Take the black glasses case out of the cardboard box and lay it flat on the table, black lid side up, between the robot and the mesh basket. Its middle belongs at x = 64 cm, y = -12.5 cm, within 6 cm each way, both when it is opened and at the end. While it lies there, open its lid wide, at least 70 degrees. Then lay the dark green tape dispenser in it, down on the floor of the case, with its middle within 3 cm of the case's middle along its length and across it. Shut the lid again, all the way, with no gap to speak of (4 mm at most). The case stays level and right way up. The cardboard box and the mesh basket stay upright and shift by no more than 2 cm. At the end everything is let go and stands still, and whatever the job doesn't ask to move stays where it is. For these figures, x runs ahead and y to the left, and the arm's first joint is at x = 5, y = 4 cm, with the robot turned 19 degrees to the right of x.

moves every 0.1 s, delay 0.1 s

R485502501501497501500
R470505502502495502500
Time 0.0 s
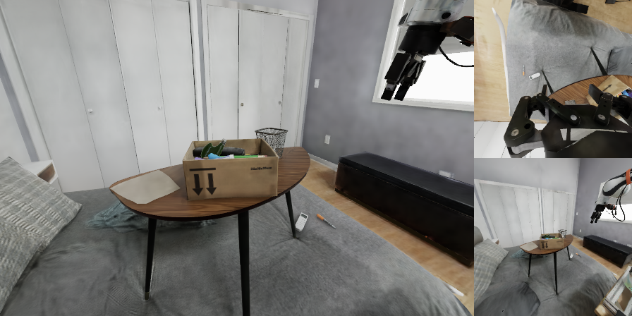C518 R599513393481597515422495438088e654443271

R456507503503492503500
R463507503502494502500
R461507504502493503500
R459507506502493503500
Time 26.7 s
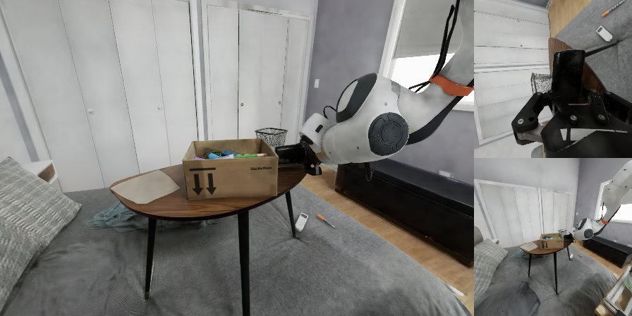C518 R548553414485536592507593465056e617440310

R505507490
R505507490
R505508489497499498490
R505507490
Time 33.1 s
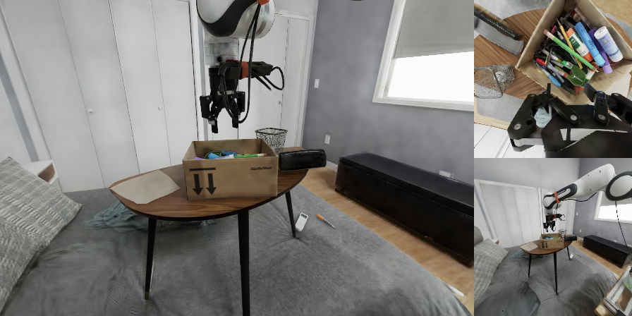C518 R487531401500600507426505433073e583460323

R481505496495506499500
R485505496495505499500
R488504495495505498500
R489504495495504498500
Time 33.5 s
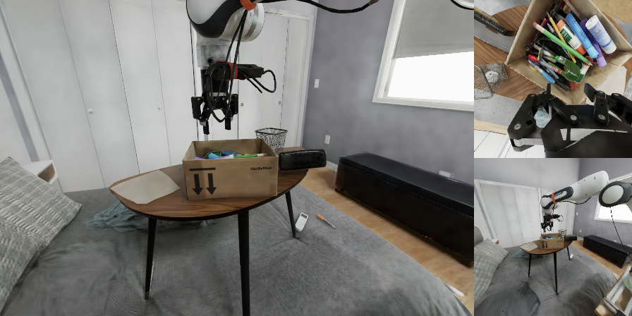C518 R482532402499600504424502435073e579466326

R490503495496504498500
R489504495496504499500
R492504494497504499500
R496503494497504498500
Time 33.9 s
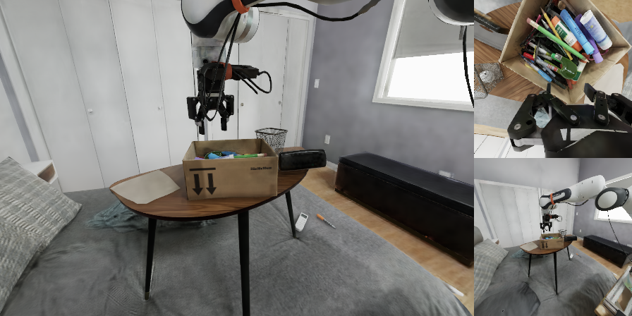C518 R479532402498600502423500436073e577469328

R499502494497503498500
R501502493497503498500
R501502493498503498500
R502502492498503497500
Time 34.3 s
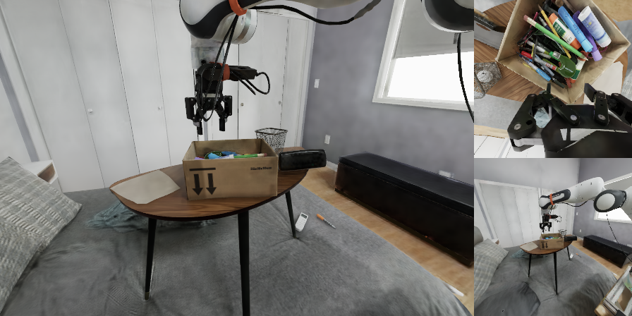C518 R479532401499600501423500437073e576471329

R501502494498502498500
R501501496
hold
hold
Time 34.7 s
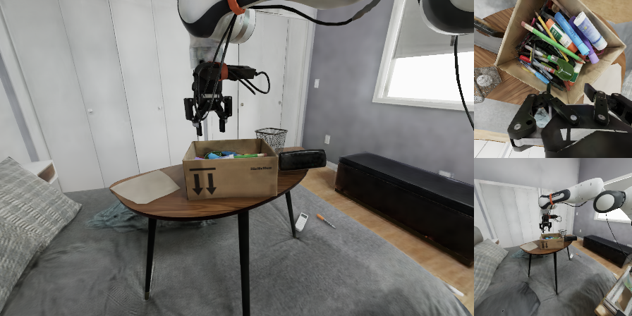C518 R479533400500600500422500438073e576472329

hold
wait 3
R501504498505506502500
R501509495510512504500
R503513491515516506500
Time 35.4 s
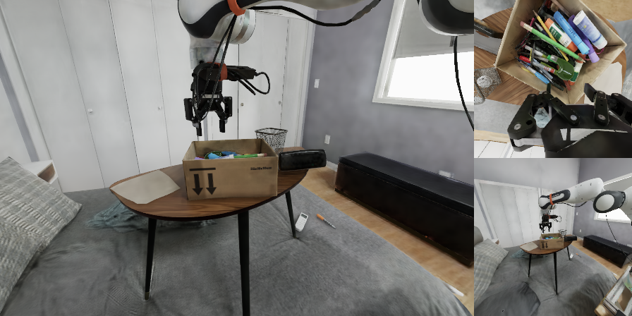C518 R477534401498600502419500442073e576470328

R508515485516518507500
R514513482516518507500
R519511482513516506500
R522509485511514505500
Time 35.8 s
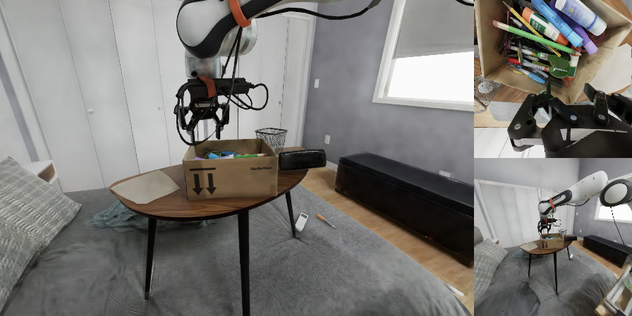C518 R474538399493598519409502458073e579463320

R522505489507509504500
R520504491507508504500
R518504493508509505500
R516505492509510505500
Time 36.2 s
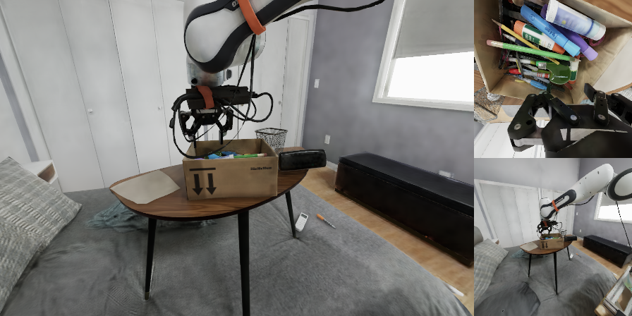C518 R476540397492596527405502467073e581458315

R514507490509509505500
R513505491506506504500
R513502493503503502500
R513499496
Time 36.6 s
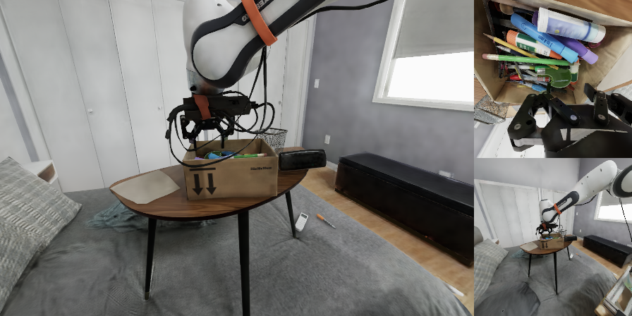C518 R477542395492594534403501475073e582457312

R512497499
R512497499
R511498498
R511500497
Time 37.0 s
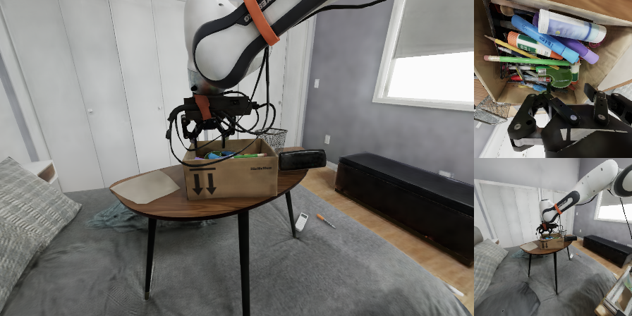C518 R478541396491593535403500476073e583456311

R509503496
R507505496
R503505498
R501503500
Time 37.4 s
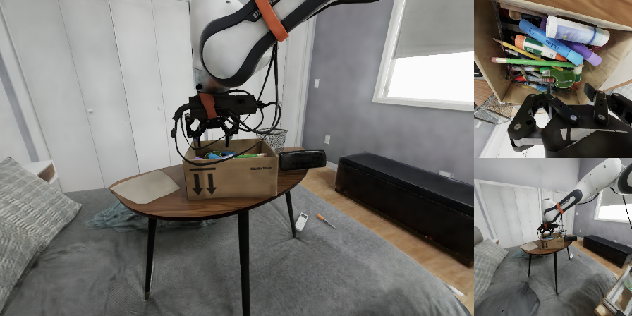C518 R480541394491593535403500475073e585454310

R499501502
R498499502
R498499502
R498499502
R498499502
R498499502
R498499501
R498499501
R498500501
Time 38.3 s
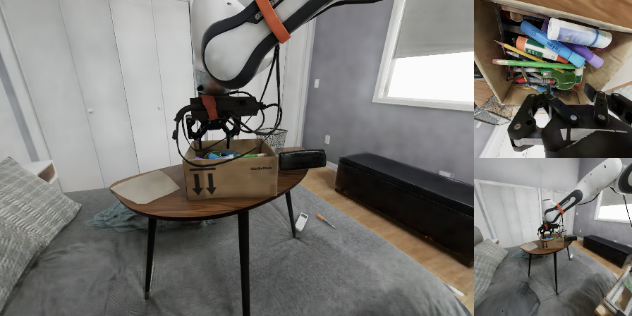C518 R480542394491593535403500475073e585454310

R498500501
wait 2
R499502501
R499502501
R499505502499500500500
R498507503
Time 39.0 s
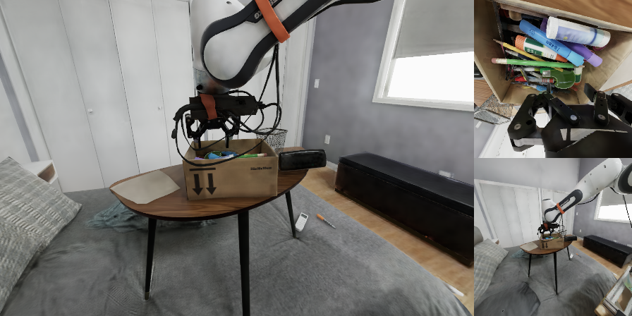C518 R480541395491593535403500475073e585454310

R498507503498500501500
R497508503
R496509503497500502500
R495508502497499503500
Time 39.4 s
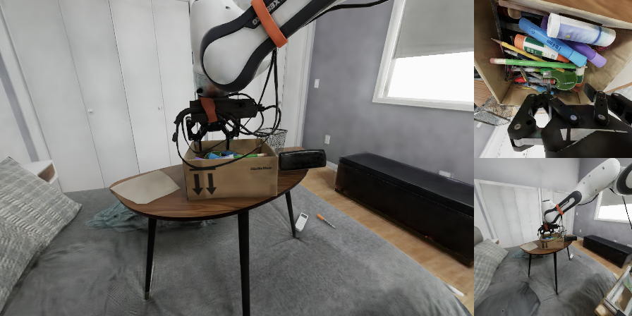C518 R481543396492593535403501476073e584455310

R494508501497499503500
R494509501497499503500
R494508500497499502500
R494509501498498502500
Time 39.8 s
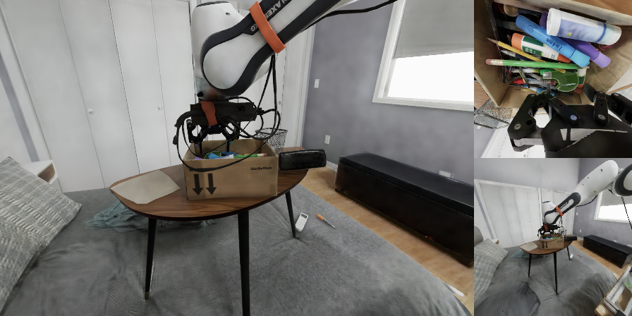C518 R480546397492594534403500477073e583456311

R494509501498498502500
R494508501498498502500
R495509501498498502500
R494509501498498502500
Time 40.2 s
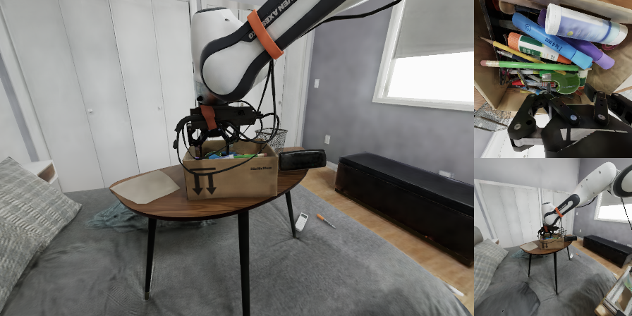C518 R480548397492593535403501476073e582457312

R495508501497498503500
R495506500497498503500
R495504500497498502500
R496502499498498502500
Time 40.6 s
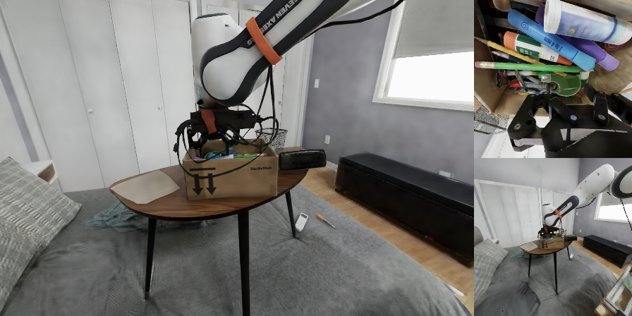C518 R480550398492594534403500477073e582457312

R495501498498498502500
R496501498498498502500
R496501498498498502500
R497501499498498502500
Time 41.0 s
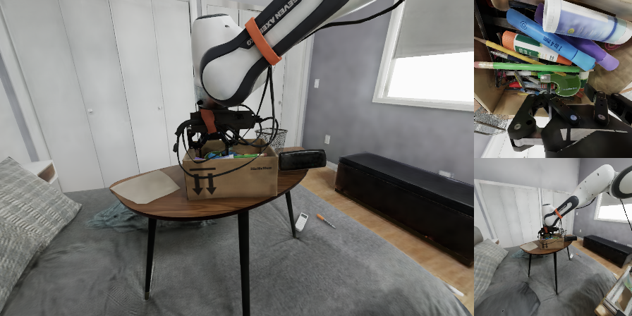C518 R479550398491594534403499476073e582457312

R498501500
hold
hold
hold
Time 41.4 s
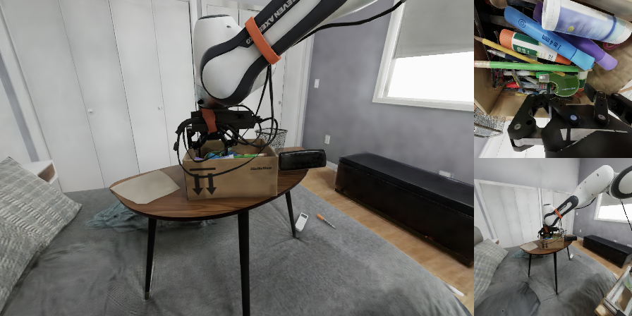C518 R479550398489594532403498475073e582457313

hold
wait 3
R501500499500500500460
R501500499500500500460
R501500499500500500460
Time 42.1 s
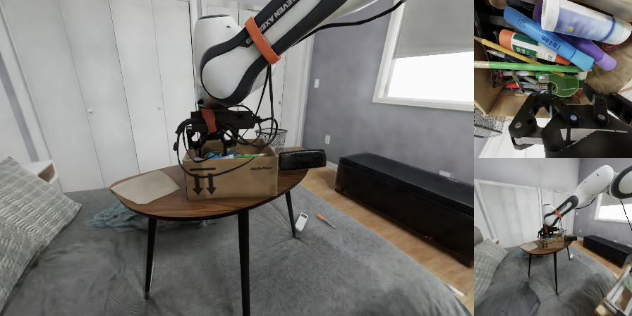C518 R478550398489594532403498475055e582457313

R501500499500500500460
R501500499500500500460
R501500499500500500460
R501500499500500500460
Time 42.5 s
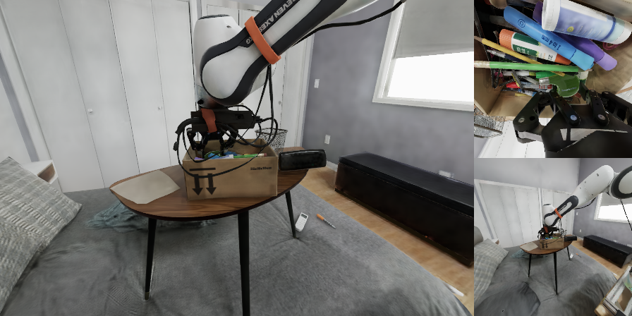C518 R478550398489594532403498475051e582457313

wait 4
R501490499
R501479499
R507463502498500501490
R513450504495499502490
R527452508492499502490
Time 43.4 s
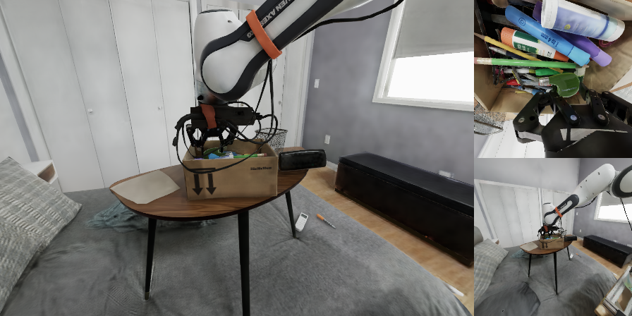C518 R479542398487594531403495474051e585455313

R538459513490499502490
R538472512491499502490
R542485510490498502490
R544495508490498502490
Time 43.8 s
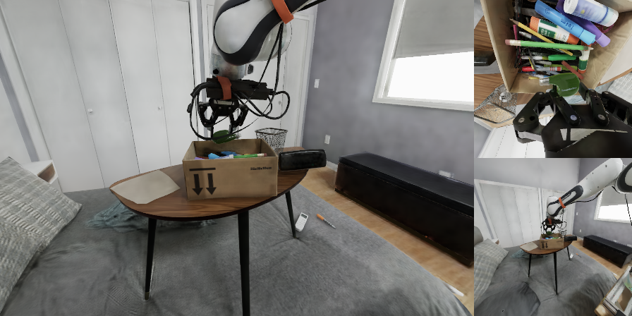C518 R489534405483596524404489474051e592451315

R546499506490498502490
R548499507489498502490
R549497507489498503490
R548495507489498503490
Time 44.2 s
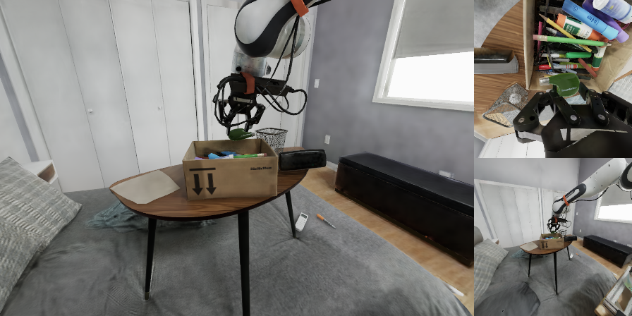C518 R502535410480597515405484474051e598448317

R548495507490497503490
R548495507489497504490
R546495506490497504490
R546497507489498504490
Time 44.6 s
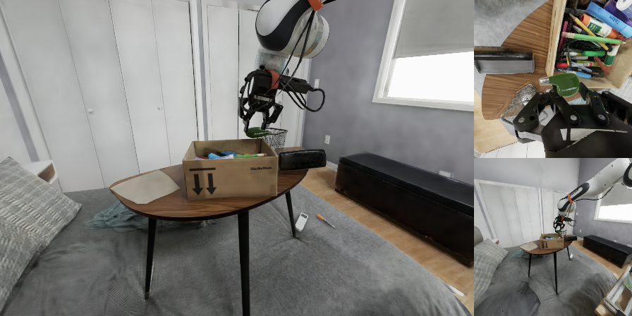C518 R515535415476597506406478474051e604446319

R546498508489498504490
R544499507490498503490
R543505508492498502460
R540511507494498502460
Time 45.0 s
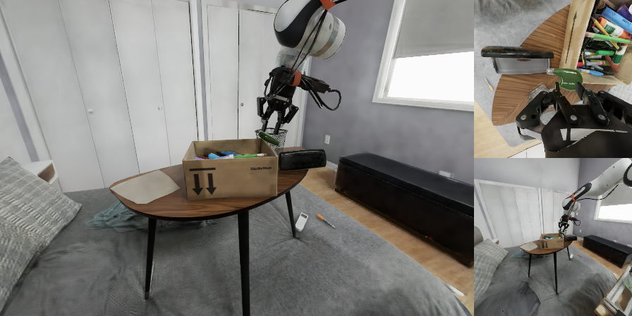C518 R527536419472596499407473475035e608445321

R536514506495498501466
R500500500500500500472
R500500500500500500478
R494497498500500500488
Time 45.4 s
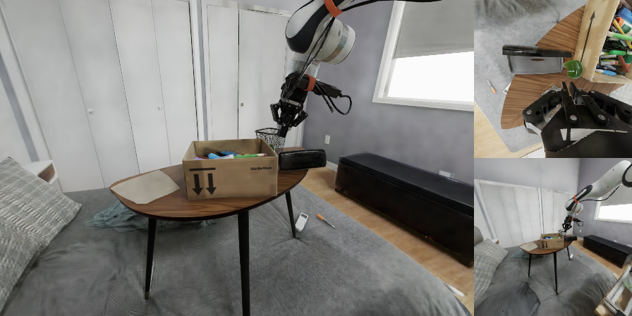C518 R533539421471596497408472474003e609445323

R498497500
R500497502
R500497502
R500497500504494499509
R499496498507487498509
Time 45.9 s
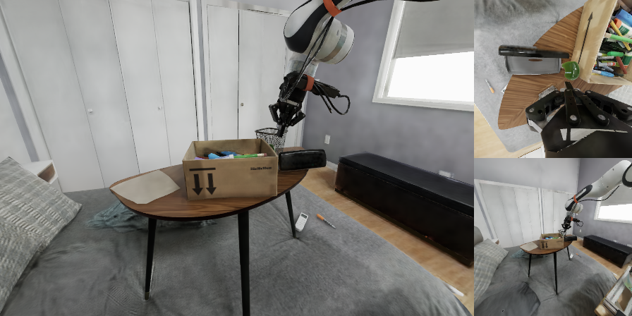C518 R532539421471596497408472473004e609445322

R499495495511481497515
R500495492512478496509
R501495490513477496515
R503495489513476496509
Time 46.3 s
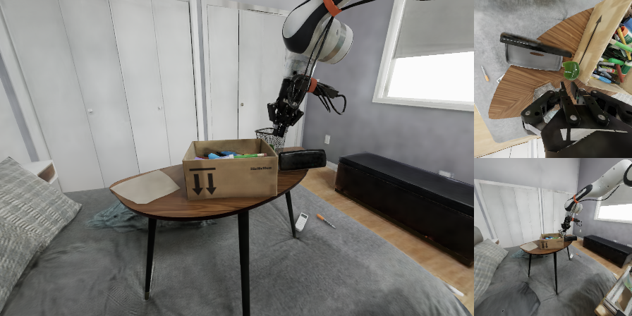C518 R530538420473596501415477453022e610445321

R504495490514476496515
R504495490514475496509
R504495489514475496515
R503496489513475496509
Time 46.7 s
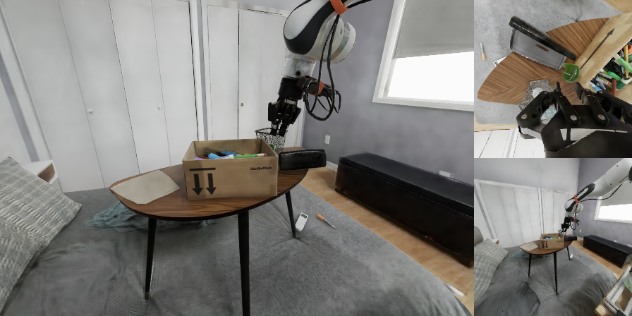C518 R530538419475596507428486432040e612443319

R503497489513475496512
R503497490514475496506
R503498491514475496507
R503498490514475496500
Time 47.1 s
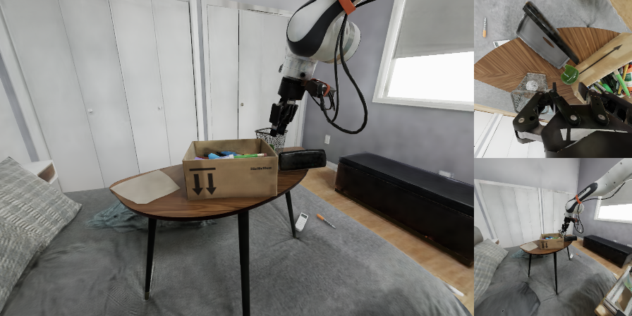C518 R529538417475596513447498415053e614442316

R502499490514475496500
R502499490514475496500
R501499491514475496505
R501499491513475496505
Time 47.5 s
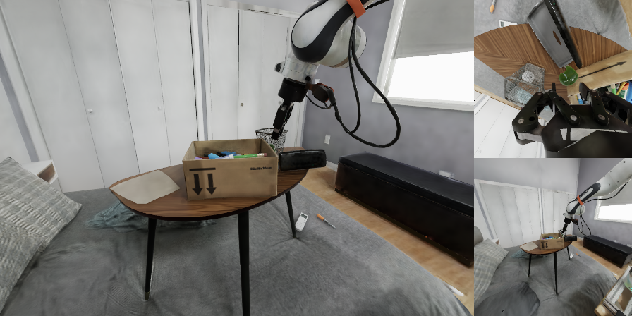C518 R528538415473594520472512405058e616441314

R501500491513475496506
R501500492514475496500
R501500492514475496505
R501500491514475497500
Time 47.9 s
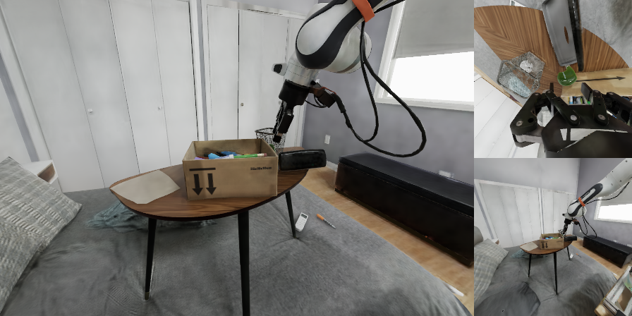C518 R527540413470592525496525403065e617440312

R501498493510482497500
R502497494506489498500
R502496496503495499500
R502495498503497499500
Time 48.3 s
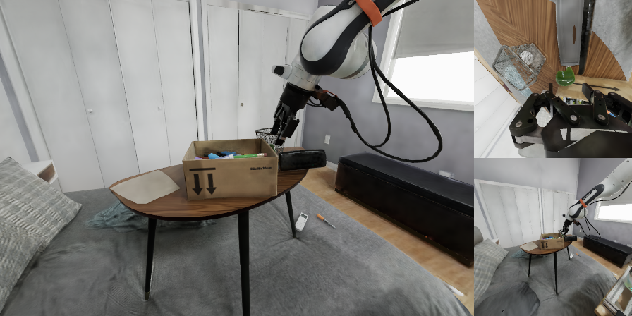C518 R527540412469591526506530405066e618440311

R502495498
R502496498
R502497498
R501498498
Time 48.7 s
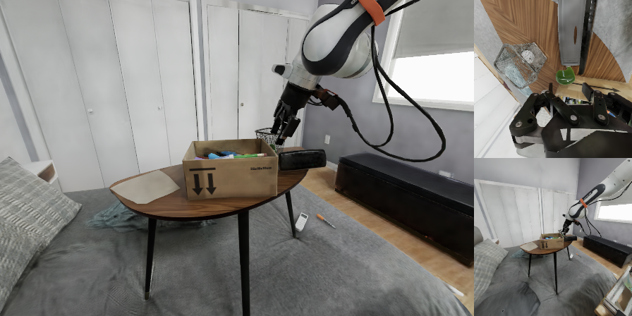C518 R528539412469591528508532405066e619439311

hold
hold
hold
hold
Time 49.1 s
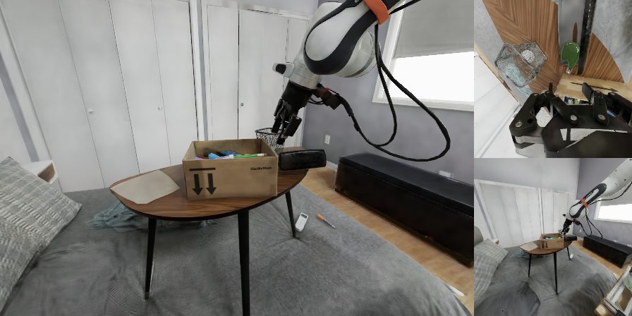C518 R528539411469591528509532406066e620439310

hold
hold
hold
R502501502496508501500
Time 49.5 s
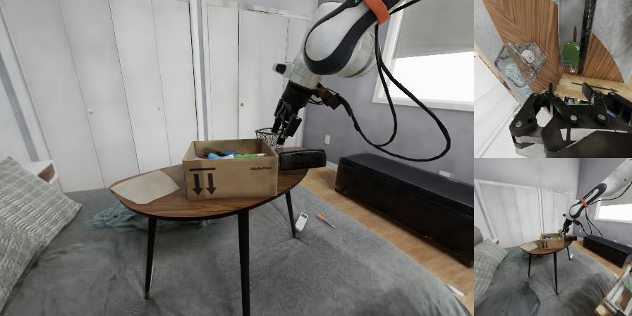C518 R528539411469591528509532406066e620439310

R504502503493516501500
R506503504490522501500
R507504505488524500500
R507503507488525499500
